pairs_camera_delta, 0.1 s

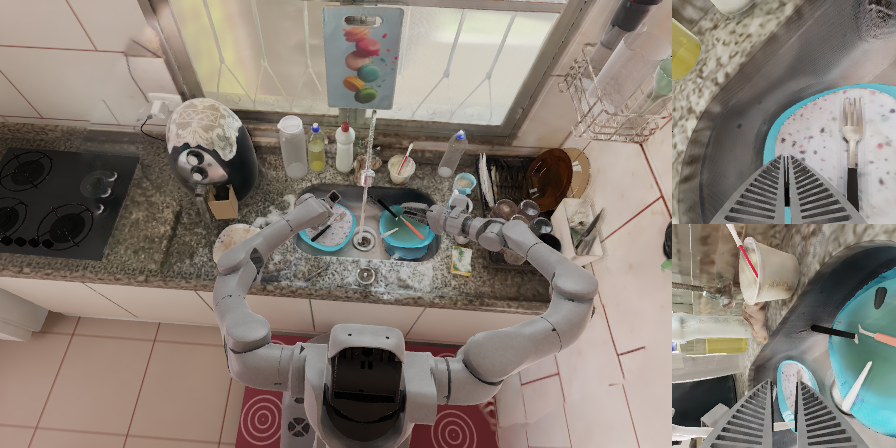R 250 -51 1398, -68 -24 69, 38 69 61, 25. L -70 -56 1547, -5 -8 100, 70 71 9, 2. Camera 1420, 1 -48 -88

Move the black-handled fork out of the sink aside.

R: position x=+0 y=+0 z=+0 rotation rx=-0.1 ry=+0.0 rz=+0.0 grip=+1 | L: position x=+0 y=+23 z=-15 rotation rx=-2.5 ry=+8.1 rz=-0.6 grip=+13
